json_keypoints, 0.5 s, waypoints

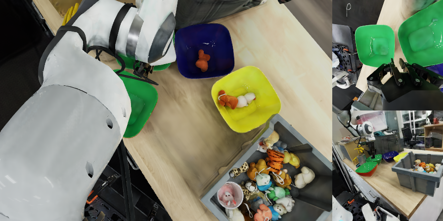R 571 165 138, -26 0 -97, 96 11 -26, 27. Camera 394 -31 863, 15 11 -98, 58 -82 0
{"arm": {"points": [602.0, 164.7, 253.8, 548.3, 162.2, 144.0, 592.9, 167.4, 131.9]}}

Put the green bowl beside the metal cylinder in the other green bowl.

{"arm": {"points": [575.8, 140.3, 274.4, 556.7, 140.2, 153.7, 599.4, 157.8, 155.8]}}
